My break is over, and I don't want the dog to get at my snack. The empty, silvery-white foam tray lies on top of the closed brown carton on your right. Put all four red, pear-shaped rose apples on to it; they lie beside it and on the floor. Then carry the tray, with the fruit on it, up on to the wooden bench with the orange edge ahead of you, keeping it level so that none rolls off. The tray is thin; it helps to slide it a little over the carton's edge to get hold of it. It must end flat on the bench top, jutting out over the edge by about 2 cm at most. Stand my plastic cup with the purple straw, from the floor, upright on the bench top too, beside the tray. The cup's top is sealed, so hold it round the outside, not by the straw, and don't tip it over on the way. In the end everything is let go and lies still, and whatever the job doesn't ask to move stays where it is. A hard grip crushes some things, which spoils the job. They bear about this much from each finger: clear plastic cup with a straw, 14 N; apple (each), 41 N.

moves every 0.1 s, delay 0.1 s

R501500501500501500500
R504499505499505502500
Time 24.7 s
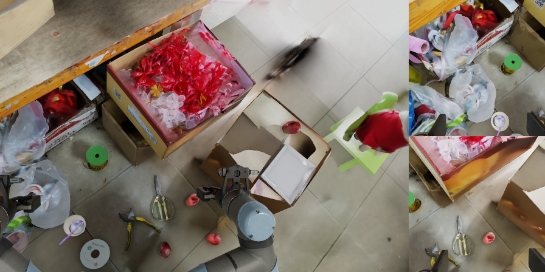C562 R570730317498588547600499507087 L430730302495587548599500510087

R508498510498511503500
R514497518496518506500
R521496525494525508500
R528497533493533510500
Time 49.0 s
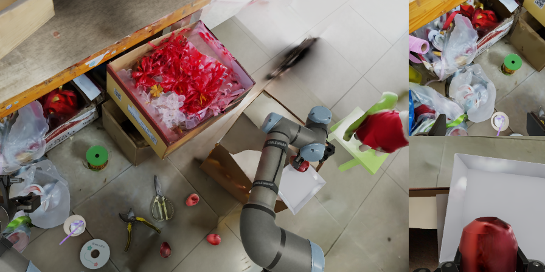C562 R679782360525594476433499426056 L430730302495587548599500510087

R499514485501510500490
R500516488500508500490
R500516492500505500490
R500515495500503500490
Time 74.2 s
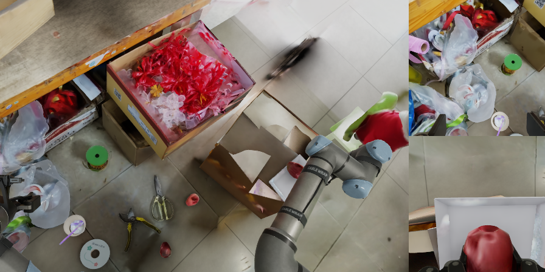C562 R688764340499600500424499435045 L430730302495587548599500510087

R509521506
R509521506
R509522507
R509522507
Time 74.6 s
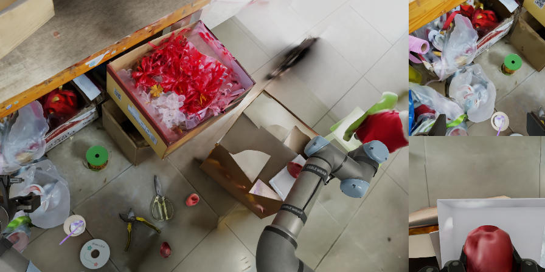C562 R690769342499600500424499435045 L430730302495587548599500510087

R509523507
R509523507
R509523507
R507518505
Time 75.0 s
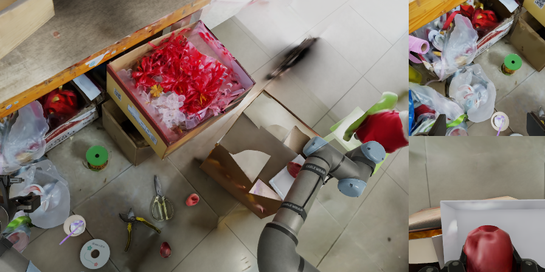C562 R692774343499600500424499435045 L430730302495587548599500510087

R506518505
R506519505
R506521505
R506523505
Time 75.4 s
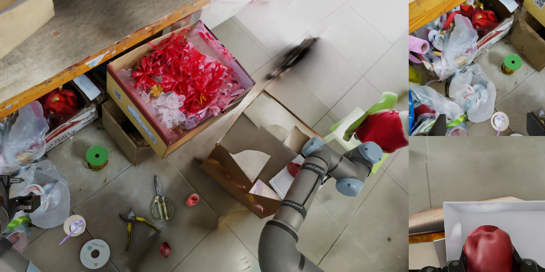C562 R694778345499600500424499435045 L430730302495587548599500510087

R506520504
R505521503
R503522502
R502518501
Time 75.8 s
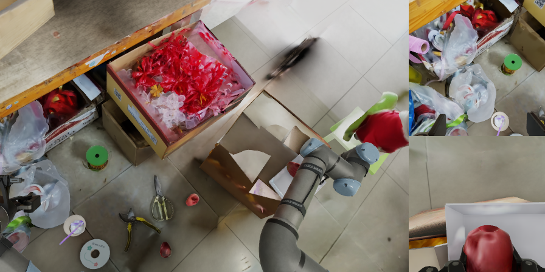C562 R695783346499600500424499435045 L430730302495587548599500510087

R501518501
R501517500
R500515500
R500512500
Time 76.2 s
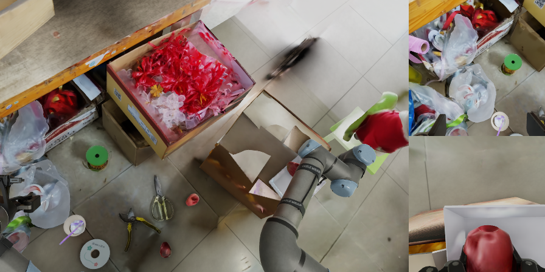C562 R696787346499600500424499435045 L430730302495587548599500510087

R500509500
R500506500
R500503500500500499518
R500502500500500499518
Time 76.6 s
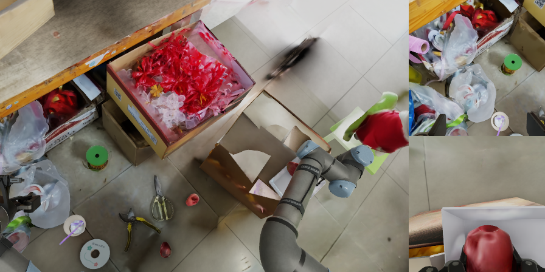C562 R696790346499600500424499435045 L430730302495587548599500510087

R500501500500500499518
R500500500500500499518
R499499500500500500518
hold
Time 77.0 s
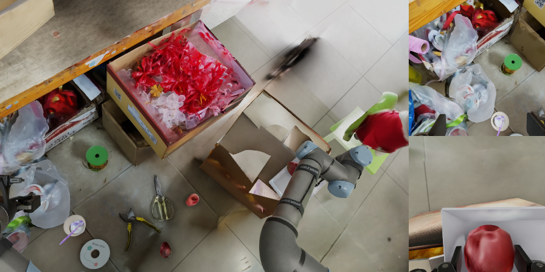C562 R696791346500600500424500435062 L430730302495587548599500510087

hold
hold
hold
hold
hold
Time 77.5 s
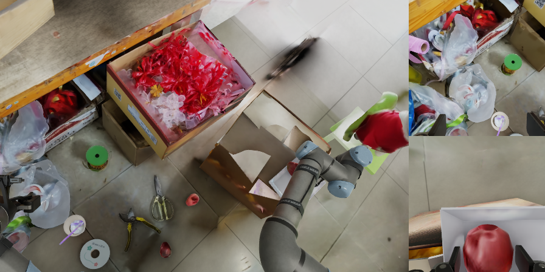C562 R696790346499600500424499435064 L430730302495587548599500510087

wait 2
R501495500
R501490500
R498477499
R495466497500501500500
R485454492500502499500
R475447487
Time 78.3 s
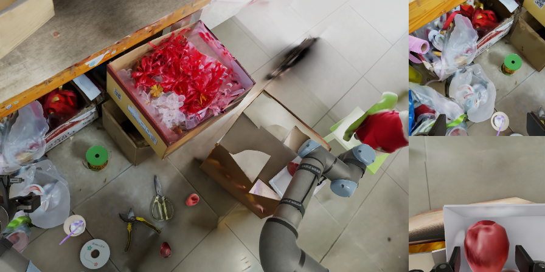C562 R695785346499600500424499435064 L430730302495587548599500510087

R461445481499504499524
R451447475498504499524
R447453473498505499524
R446458472497505499524
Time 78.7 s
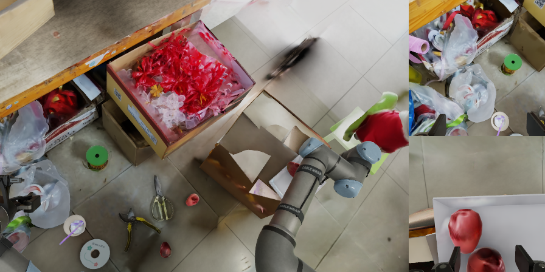C562 R687772342500600499422500437069 L430730302495587548599500510087

R455468477498504499514
R464476481498503499500
R477485487
R486492492
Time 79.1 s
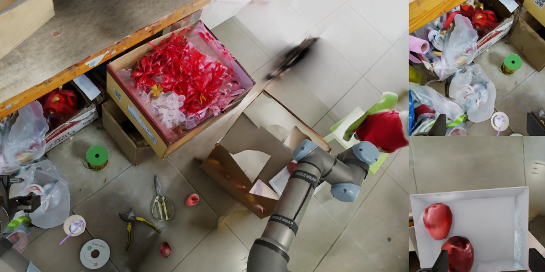C562 R676763336501600498420499440087 L430730302495587548599500510087

R493496496
R496499498
R498500499
hold
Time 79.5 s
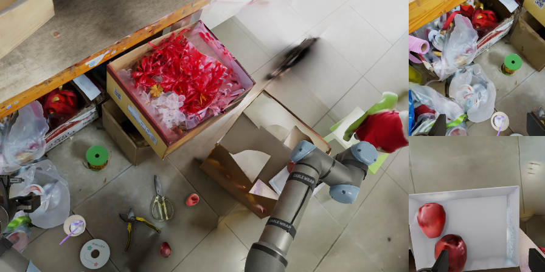C562 R674762334501600497420499440087 L430730302495587548599500510087

hold
R495502499
R480505498499502500500
R459510495499504500500
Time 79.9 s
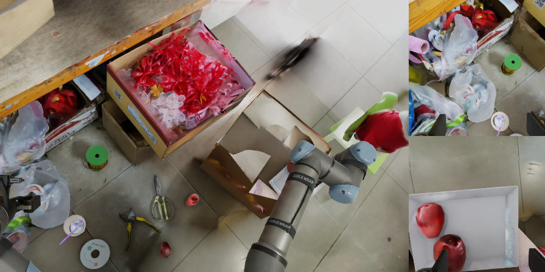C562 R674762334501600497420499440087 L430730302495587548599500510087

R434517489498506500500
R411526481497508500500
R394535470497509500500
R384544458496511499500
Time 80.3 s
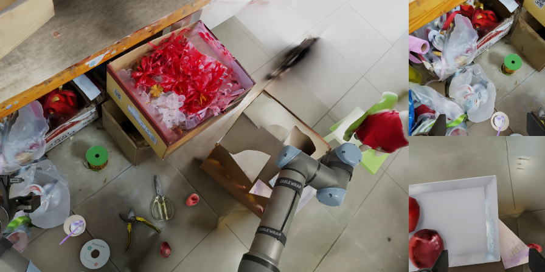C562 R659766331501600495417498444087 L430730302495587548599500510087

R409537463497508499500
R410543454497509499500
R413548447497509498500
R414553439497509498500
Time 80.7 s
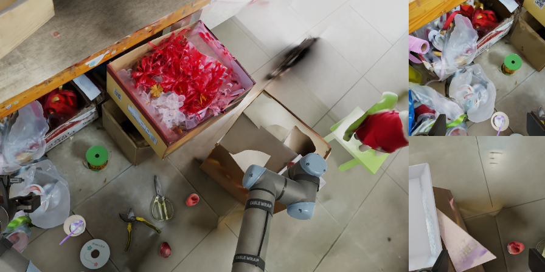C562 R637774322501600492414497450087 L430730302495587548599500510087

R421555436497509498500
R434551441497508498500
R452541453498506498500
R470528469498504499500
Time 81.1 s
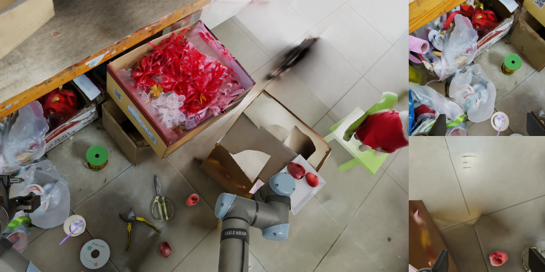C562 R616787305502599489410498457087 L430730302495587548599500510087

R483517482
R492509491
R496504496
R498501499
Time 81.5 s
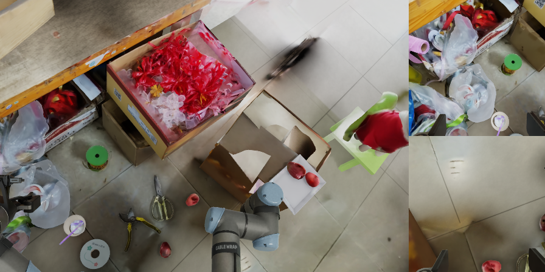C562 R611793299503599488409498460087 L430730302495587548599500510087

hold
hold
R497504504
R488517510500501500500
R473536519500503500500
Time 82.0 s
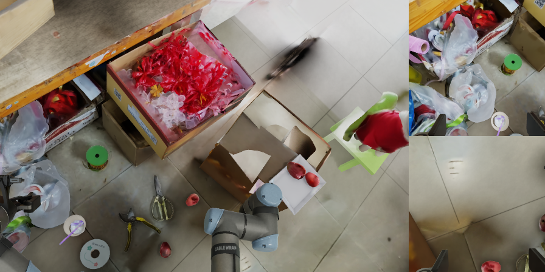C562 R610793299503599488408498460087 L430730302495587548599500510087

R454559526499505500500
R435580528498507501500
R418597524498508501500
R432579516498507501500
